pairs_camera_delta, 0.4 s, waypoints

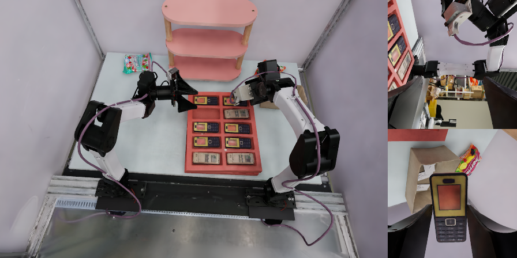R 299 -175 949, 2 -14 99, -30 -95 -13, 49. L 0 -118 870, 100 -5 7, 3 -52 -86, 85. Camera 946, 2 -47 -88

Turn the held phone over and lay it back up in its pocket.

R: position x=-43 y=+8 z=-42 rotation rx=+17.9 ry=-19.4 rz=-5.3 grip=-43 | L: position x=+39 y=-24 z=+1 rotation rx=+1.9 ry=+2.0 rz=+0.0 grip=+1
